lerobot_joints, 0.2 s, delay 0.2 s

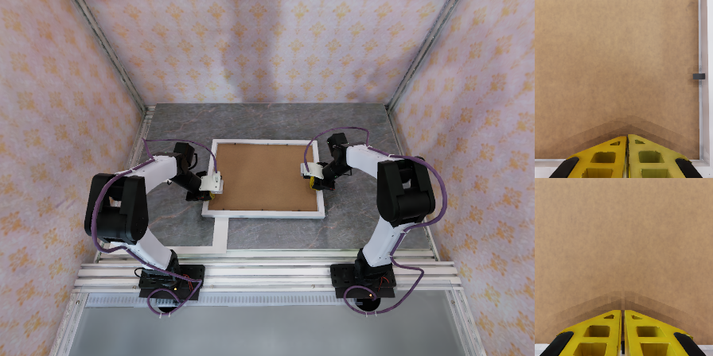R joints 10 106 64 -42 -26 -77, 319 -173 32, 1 45 -89, 100 -3 -1, 0. L joints -2 97 54 -45 26 86, 273 205 40, -1 -44 -90, -100 3 -1, 0. Camera -112 3 852, 49 0 -87, 0 -100 0
{"right_j1.pos": 9.8, "right_j2.pos": 106.2, "right_j3.pos": 63.8, "right_j4.pos": -41.9, "right_j5.pos": -26.0, "right_j6.pos": -76.8, "right_grip.pos": 0, "left_j1.pos": -2.2, "left_j2.pos": 96.6, "left_j3.pos": 54.4, "left_j4.pos": -45.2, "left_j5.pos": 26.0, "left_j6.pos": 86.0, "left_grip.pos": 0}

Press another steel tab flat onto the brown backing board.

{"right_j1.pos": 9.1, "right_j2.pos": 105.5, "right_j3.pos": 62.0, "right_j4.pos": -41.3, "right_j5.pos": -24.3, "right_j6.pos": -77.5, "right_grip.pos": 0, "left_j1.pos": -2.5, "left_j2.pos": 97.0, "left_j3.pos": 52.6, "left_j4.pos": -43.7, "left_j5.pos": 24.6, "left_j6.pos": 85.1, "left_grip.pos": 0}
